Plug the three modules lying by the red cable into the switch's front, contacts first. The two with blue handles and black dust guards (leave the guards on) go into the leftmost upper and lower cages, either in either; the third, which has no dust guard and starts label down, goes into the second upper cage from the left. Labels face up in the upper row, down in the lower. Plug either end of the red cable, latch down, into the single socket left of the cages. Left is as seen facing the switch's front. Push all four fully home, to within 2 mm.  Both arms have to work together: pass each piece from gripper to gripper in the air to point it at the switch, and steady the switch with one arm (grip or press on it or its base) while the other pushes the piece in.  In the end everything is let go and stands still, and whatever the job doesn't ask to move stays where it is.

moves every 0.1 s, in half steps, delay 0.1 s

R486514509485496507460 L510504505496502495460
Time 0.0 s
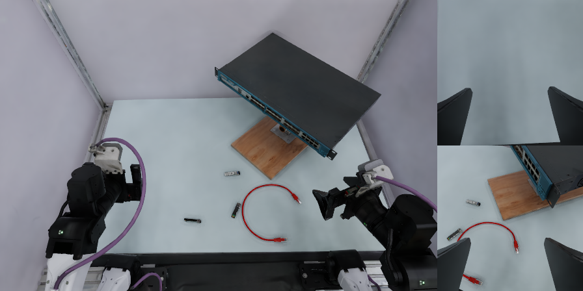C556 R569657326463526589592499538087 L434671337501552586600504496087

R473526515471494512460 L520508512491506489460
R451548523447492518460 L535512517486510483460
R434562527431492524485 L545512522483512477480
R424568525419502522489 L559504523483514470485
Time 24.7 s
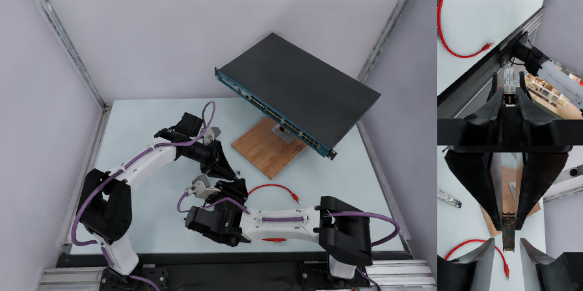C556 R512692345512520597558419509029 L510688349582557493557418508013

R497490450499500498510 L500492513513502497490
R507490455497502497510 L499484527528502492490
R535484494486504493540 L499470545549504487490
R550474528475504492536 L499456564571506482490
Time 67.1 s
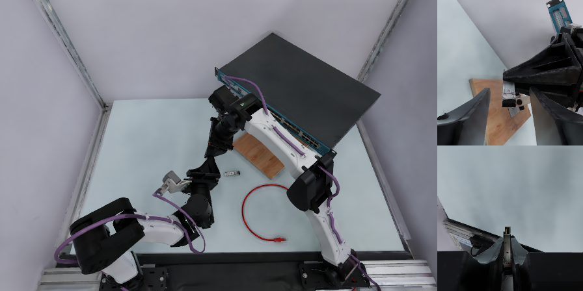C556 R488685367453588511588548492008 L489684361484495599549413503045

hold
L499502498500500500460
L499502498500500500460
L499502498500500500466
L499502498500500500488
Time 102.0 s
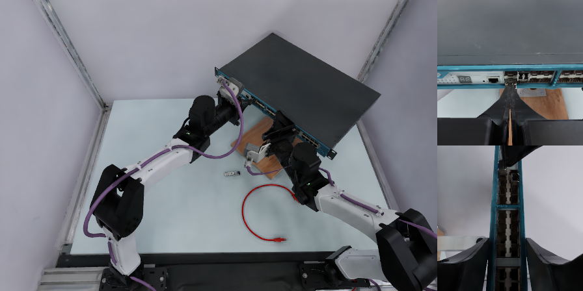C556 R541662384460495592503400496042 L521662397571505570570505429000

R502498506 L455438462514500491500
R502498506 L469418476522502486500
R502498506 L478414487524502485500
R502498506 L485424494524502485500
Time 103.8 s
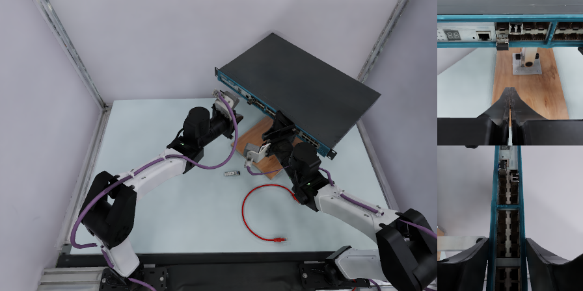C556 R541662384460495592503400496042 L518667393571508570570504428000

R502498506 L497446500515502490500
R504498507 L500456497512502492500
R502498506 L500470497508502494500
R502498506 L500488500
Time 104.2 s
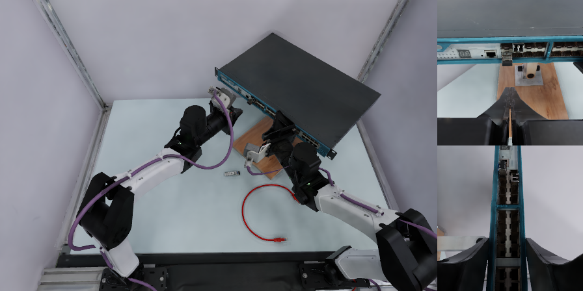C556 R541662384460495592503400496042 L517660392572500569569506428000

R502498506
R502498506 L500508503
R501498507 L500508503
R502498506 L500508503
R502498506 L501508502
R502498506 L501508502
R502498506 L501508502
R502498506 L501508502
R502498506 L501508502
R502498506 L501508502
R502498506 L508506509
R502498506 L513506515
R502498506 L517504520
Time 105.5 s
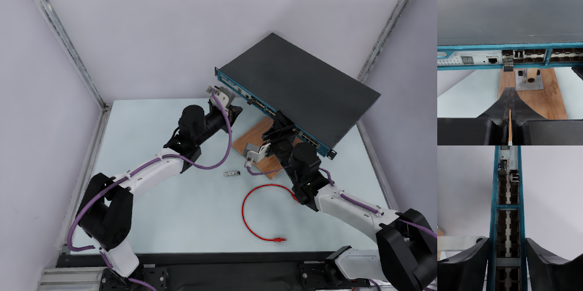C556 R541662384460495592503400496042 L517659393572498569569506428000

R502498506 L516506518
R502498506 L516508515
R504498507 L516508515
R502498506 L518506519
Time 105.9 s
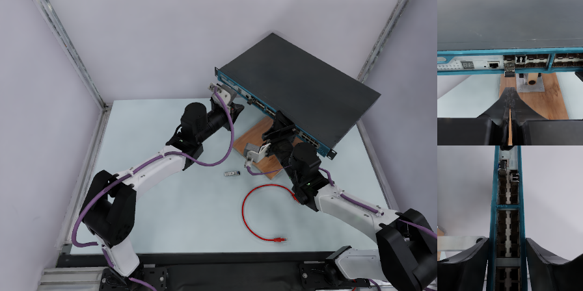C556 R541662384460495592503400496042 L519659395572498569569506428000

R502498506 L520506520
R502498506 L519508516
R502498506 L515508511
R502498506 L511508507
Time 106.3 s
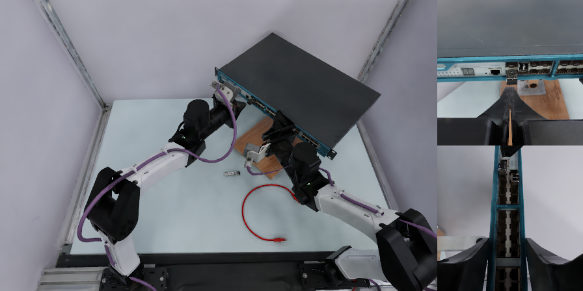C556 R541662384460495592503400496042 L520659397572498569569506428000

R502498506 L510506505
R502498506 L511506504
R502498506 L508506504
R502498506 L503506503
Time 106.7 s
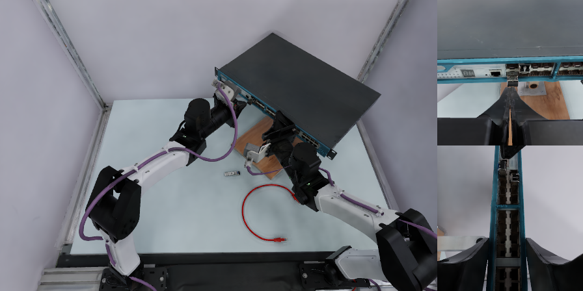C556 R541662384460495592503400496042 L521659398572499569569506428000

R502498506
R502498506
R501498507
R502498506
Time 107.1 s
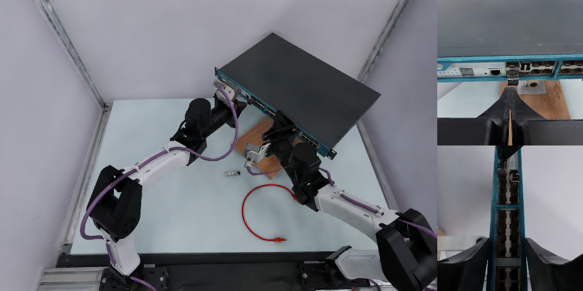C556 R541662384460495592503400496042 L521660398572500569569506428000

R502498506
R502498506
R502498506
R502498506 L503500500
R504498507 L505500503
R502498506 L505500503
R502498506
R502498506
R502498506
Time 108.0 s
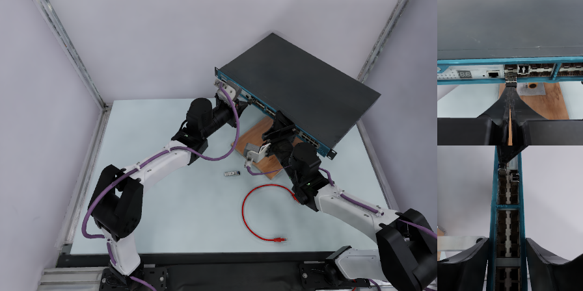C556 R541662384460495592503400496042 L522660398572499569569506428000

R501498507
R502498506
R502498506
R502498506
R502498506
R501498507
R502498506
R502498506
R502498506
R502498506 L501500502
R502498506 L504498505
R502498506 L507498505
R502498506 L511500507
R502498506 L512502505
R502498506 L512504505
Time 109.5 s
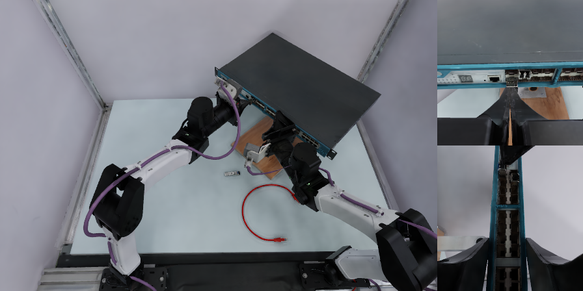C556 R541662384460495592503400496042 L523659400572499569569506428000

R504498507 L510504502
R502498506 L508504501
R502498506 L508504501
R502498506 L508504501
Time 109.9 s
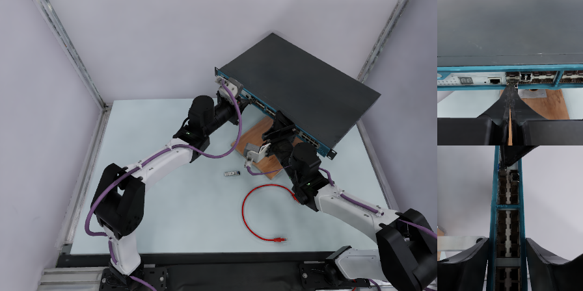C556 R541662384460495592503400496042 L523659400572499570570506428000

R502498506 L508504501
R502498506 L507504499
R502498506 L506504498
R502498506
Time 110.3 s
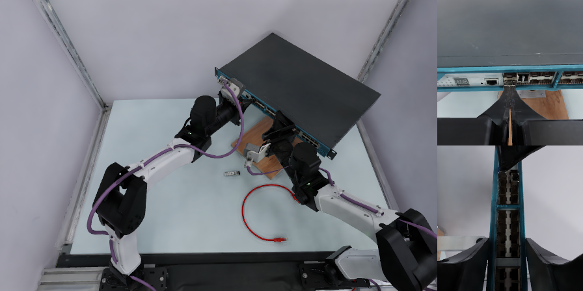C556 R541662384460495592503400496042 L524660400572500570569505428000

R502498506
R502498506
R502498506
R502498506
R504498507
R502498506498500501528 L493498495
R502498506498500501528 L489498491
R488498492498500501524 L479498481
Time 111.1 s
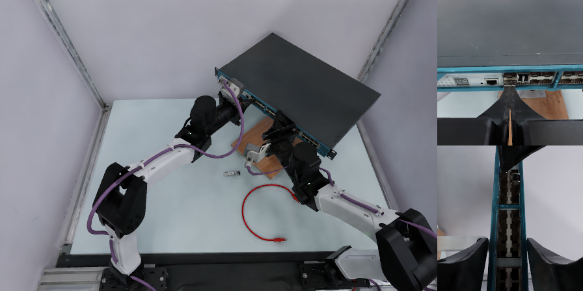C556 R542663385460497592503400498057 L524660400572500570569505428000

R470488473 L470498473
R452488465497500503500 L457494465500496500530
R438496461493500501500 L451474463504496499530
R439518481479504494464 L438454464510492497526
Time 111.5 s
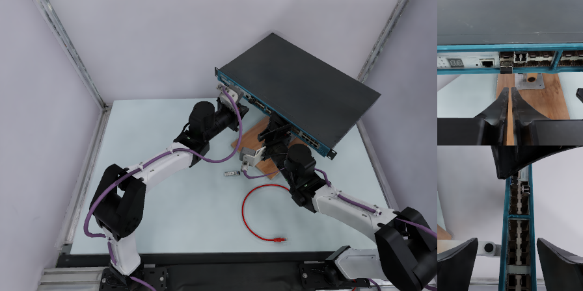C556 R536666382457501590501400501069 L522665397572503569569505428016

R443540501467506489464 L428448467515488496500
R450574521449508480473 L407448474520480499500
R454606529436506471500 L389450484523472502500
R461628522425504467500 L376446493531462505500
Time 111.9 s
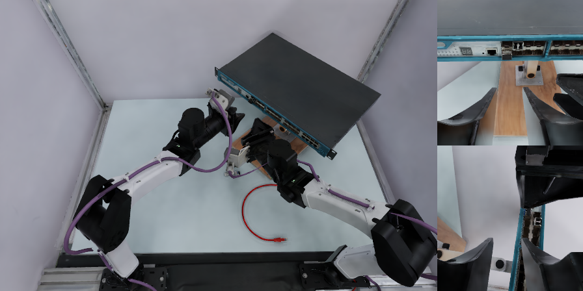C556 R525670383456517588496402517034 L514661391570500572571506430029

R465634511422502467500 L370442495536456509500
R465638493418500468500 L370444489542452512500
R463638479413498469500 L369446485544448515500
R463634463410496471500 L378452477545446519500
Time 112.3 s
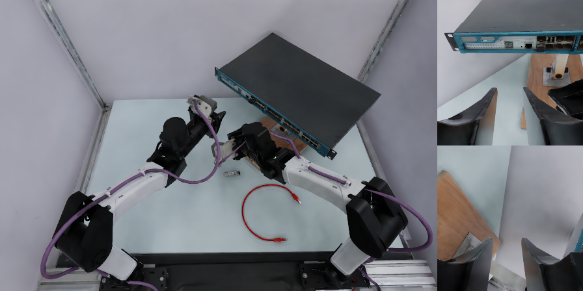C556 R518686389462553576482415550034 L499656389557491582582517445029

R462628449409494473500 L385452472546446524500
R472618432409496473500 L402456465546446524500
R478608422409498473500 L417460460543448523500
R492592413414500473500 L438466455538454520500
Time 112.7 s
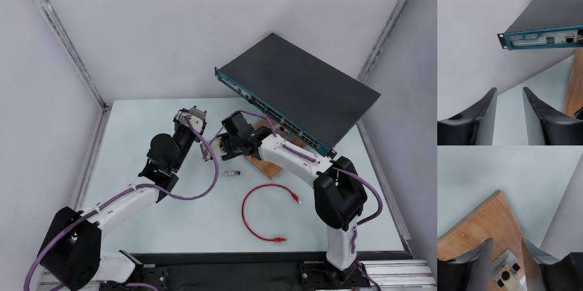C556 R511702388469582548474444579034 L485652385539479590589534469029

R502580407417502473500 L450470456534458518500
R514574402424502475500 L454470458529462515500
R516568405431504477500 L459472458526464512500
R519566414446504480500 L463478463521468509500
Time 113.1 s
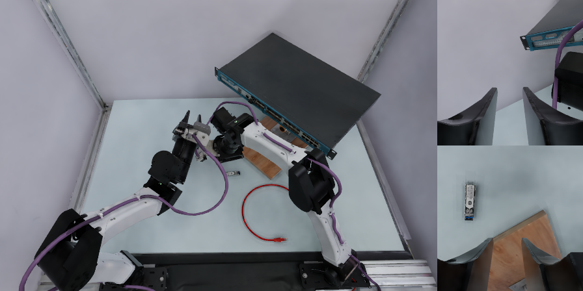C556 R509715381479597513472481594034 L482650379526468591589545491029

R513562429457502484500 L469482466516472507500
R510540447473500489500 L471488478511478504500
R503518463484498493500 L476494487507484505500
R498502473492498496500 L479502494501488504500
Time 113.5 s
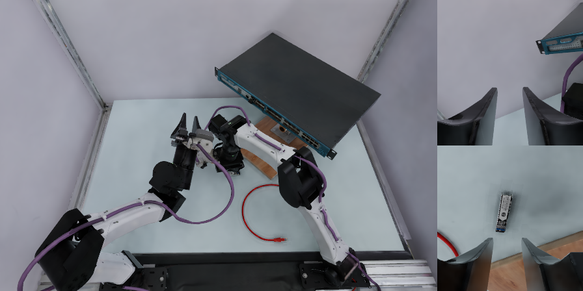C556 R510724375485599499473497596034 L479646375517461590589545503029

R498494479494498500500 L485510497500492506500
R498496479496496498500 L489512499498494507500
R498496479496496498500 L492514499498496507500
R497496481496496498500 L494512500497498505500
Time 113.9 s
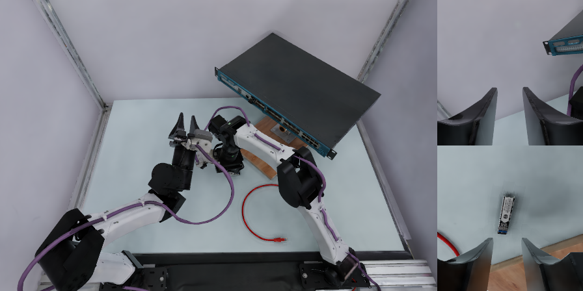C556 R510724375485599498474498596034 L478646375515460590589546505029

R499496483 L494506500
R501496489 L496502501
R503496495
R504496499
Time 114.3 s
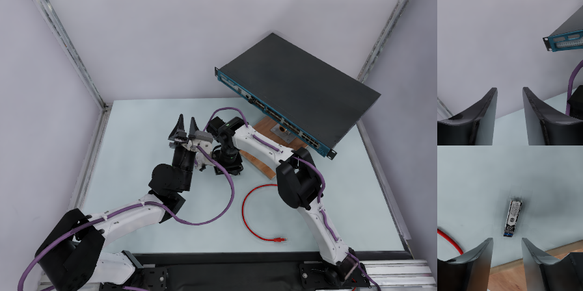C556 R510724372485599496472500596034 L478647375515461591588547505029

R503496500
R503494500
R501494502
R501494502 L501504502
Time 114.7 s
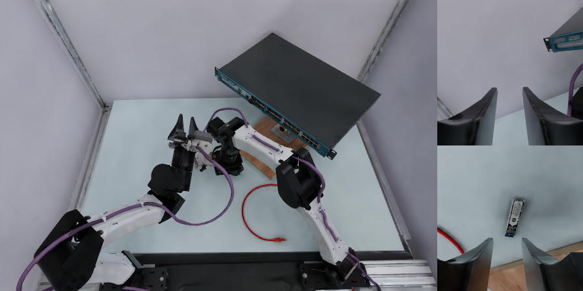C556 R510724372486599495472500596034 L478647374515461591588547505029

R500492503
R500492503
R498492504
R498492504
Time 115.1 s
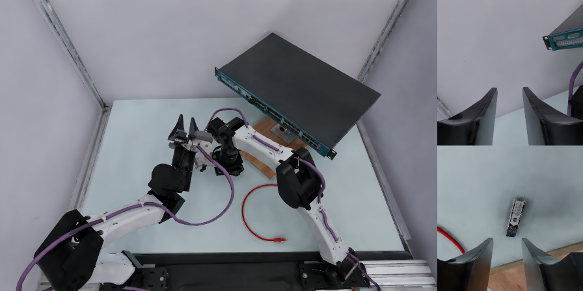C556 R510724372486599496472500596034 L478647374516462591588548505029

R500496503
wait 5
R492514506500510500500
R486526509500520500500
R485526507500520500500
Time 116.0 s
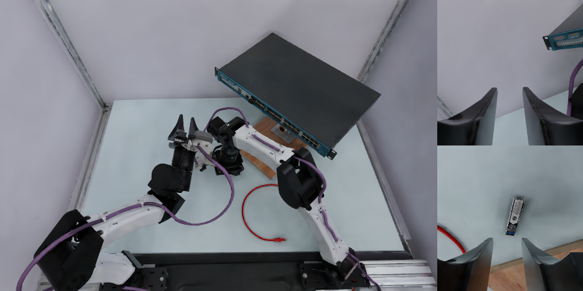C556 R510723372485599496474500597034 L478647374516462591588548505029

R482536510500526500500
R479544510499526498500
R479550510499526498500
R481552508497522497500
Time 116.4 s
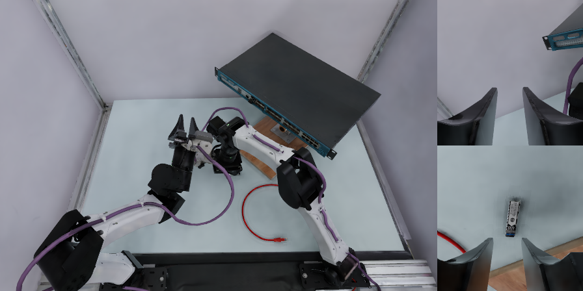C556 R509724373483599498484499599034 L478647374516462591588548505029

R484554506499516496500
R485554504499510496500
R485554504499506496500
R488558502499506496500
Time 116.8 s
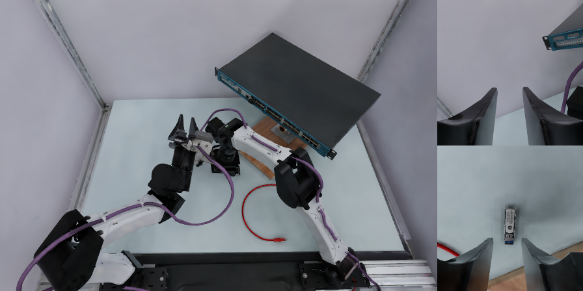C556 R507726373482598499489499599034 L478647374516462591588548505029

R493556501498504494500
R494552500496504493500
R497550497496504493500
R499550496495504491500
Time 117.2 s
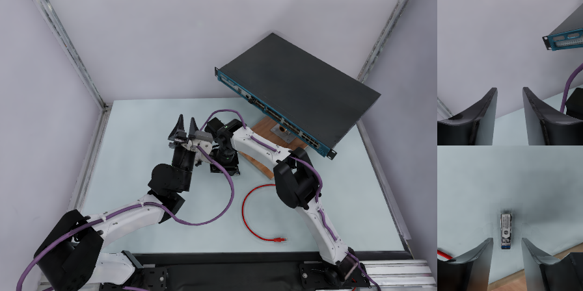C556 R506727374482598500489498599034 L478647374516462591588548505029

R499546496496504493500
R499546496496504493500
R499540496496502493500
R500528497498502494500
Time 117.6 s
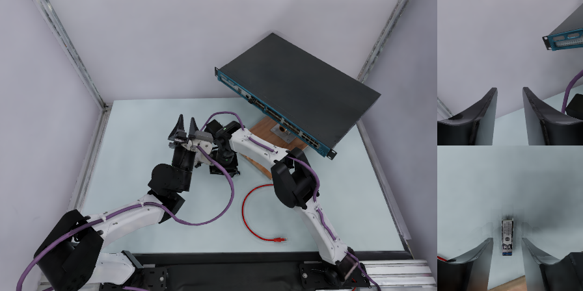C556 R506730374483599499490499599034 L478647374516462591588548505029

R501510502
hold
hold
hold
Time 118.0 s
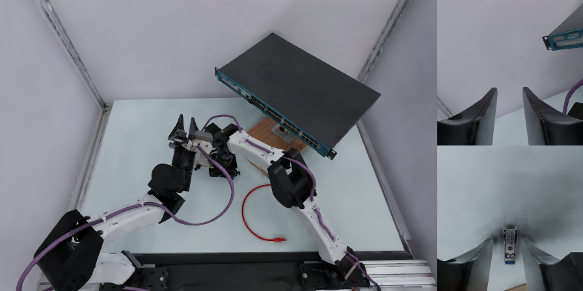C556 R506733373485599498491500600034 L478647374516462591588548505029

hold
hold
hold
hold
hold
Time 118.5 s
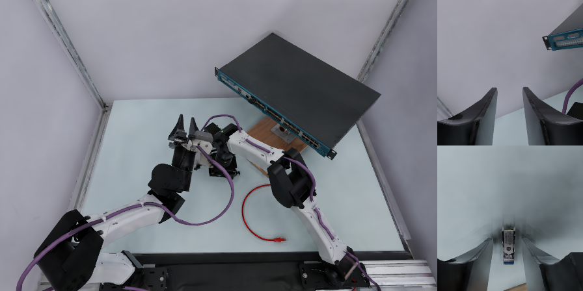C556 R506733373485599499491500600034 L478647374516462591588548505029

R503500500500500500466
R503500500500500500466
R502500499500500500478
R502498499500500500488
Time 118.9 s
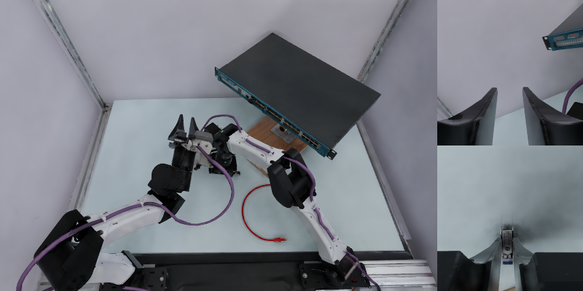C556 R506733373485599499491500600012 L478647374516462591588548505029

R502500499500500500488
R502500499500500500488
R502488499
R502476499
R502450499500502500490 L503506497500500503516
R500424503501506502490 L506514495500500506516
R498390507504522507490 L508524491499498511512
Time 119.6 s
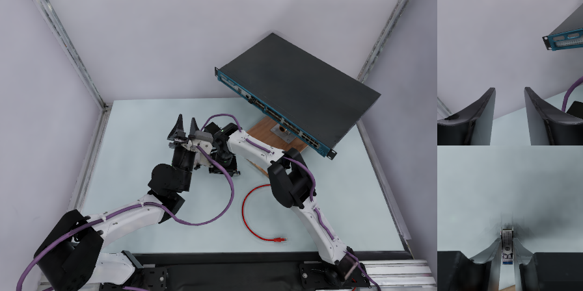C556 R506729374485599499491500600012 L478648374516462591588548505045

R501370504503540513490 L512532490499498514500
R503358503502564521490 L515536487500498518500
R505342506505584530490 L520542486500498521500
R499324514506594542490 L524546485501496523500
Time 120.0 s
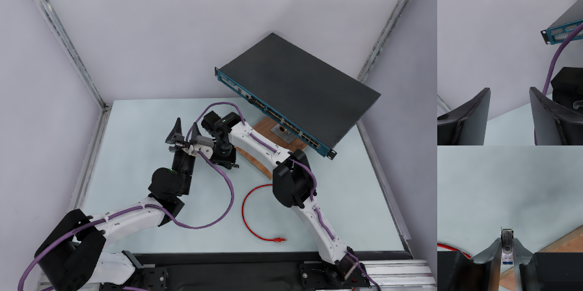C556 R505717375481598504513499599012 L478652373518463591585552505045

R490308522510600552490 L527544485501496523500
R482300525512598561490 L532538486502498521500
R480304522509596566490 L532530486503498519500
R478310521504592573490 L534524487504498515500
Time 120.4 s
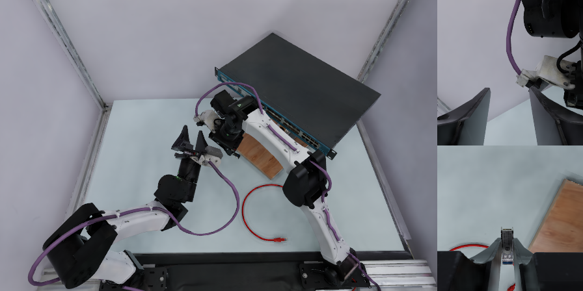C556 R506695380468593520556501583012 L483658371522464591580560504045

R474310522502588577490 L535522489503500513500
R473316518495586580490 L535522489501500510500
R471320512489584583490 L533520490502502509500
R469344503481576579490 L531518490501502507500
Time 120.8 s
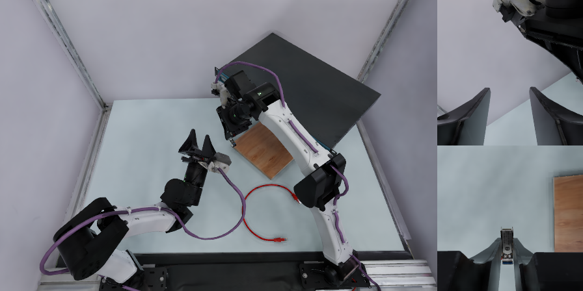C556 R504679383456584533581520556012 L487661369526464590578563503045

R468362496474568574490 L532518491501502507500
R468388493470558567490 L529516491501502507500
R469408492469550560490 L529514491501502507500
R474420491473540552490 L528512492
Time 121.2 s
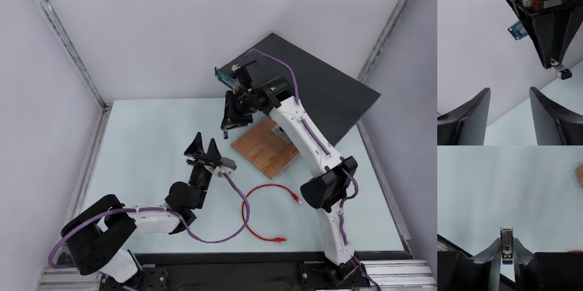C556 R502668383448577537585548521012 L491663368529465589576565501045

R477430488477532543490 L526510494501500504500
R482436489487520532490 L519506494
R487442490497512524490 L512502498
R491444492503506519490 L507496499
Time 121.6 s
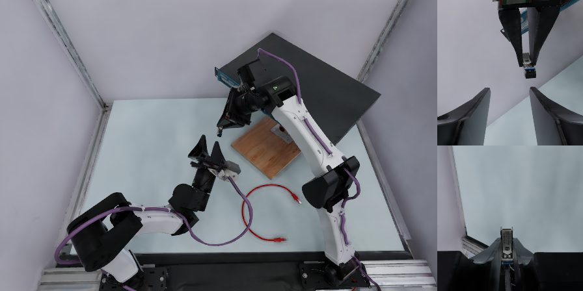C556 R499665383443575535579561498012 L494665367531466589575566499045

R493446495509502516490 L507496499
R495448494510500515490 L507498499
R496448495512498514490 L507498499
R496450495510498512490 L508498501
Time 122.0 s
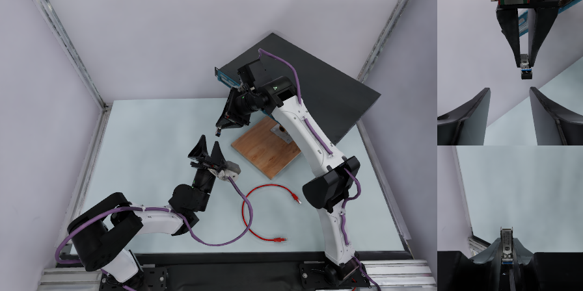C556 R499664383442574535578563496012 L494665367531465589575566500045

R499460498511498509490 L504496502
R498478501507500505490 L503494503
R498492504 L500496500
R500504503
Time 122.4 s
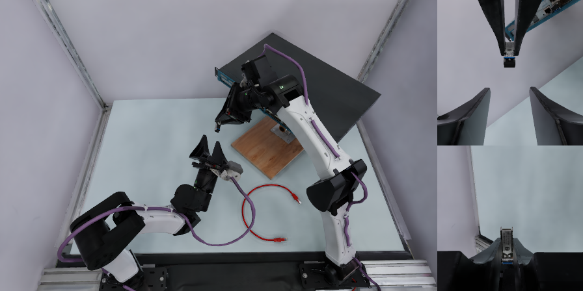C556 R498657382438568539574567500012 L494665367530465589575567501045

R500510503
R500510503
R500510503
R500510503
R500508503
R501508502
R501508502
R501508502
R500508500 L514484522
R501508502 L525468545500498503500
R501508502 L526468549
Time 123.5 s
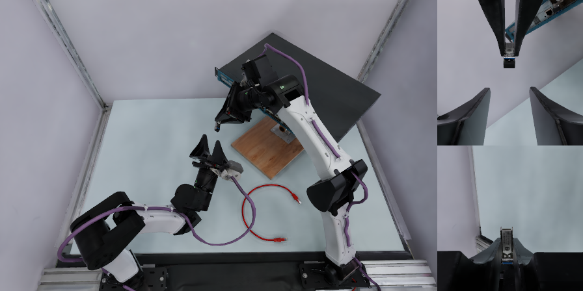C556 R498657382438568539574567500012 L495663368529464589575566502045

R501508502 L518488543495500507500
R500508500 L507514533492500512500
R500506500 L509520529492502512500
R500506500 L510516528492502509500
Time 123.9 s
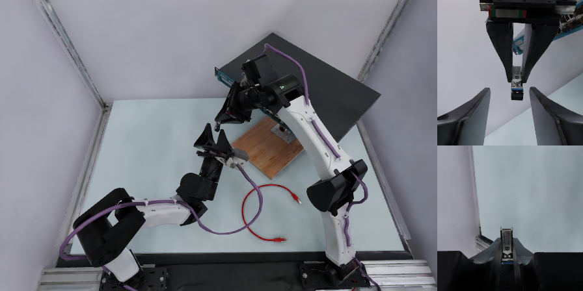C556 R498657382438568539574567500012 L498658373528463589576565504045

R500506500 L510510528495502507500
R500506500 L507510520495502507500
R500506500 L504512517495502504500
R501506502 L502514512494502505500
